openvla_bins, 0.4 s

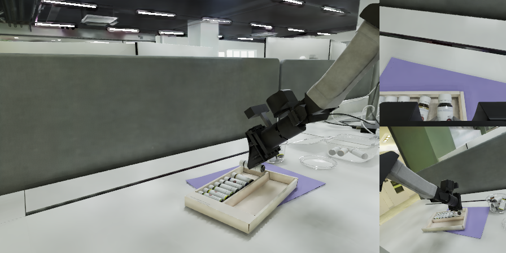R 194 119 752, -57 49 66, 68 -17 71, 19. Camera 330, -3 -98 -21

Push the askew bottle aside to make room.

127 144 129 128 128 128 24
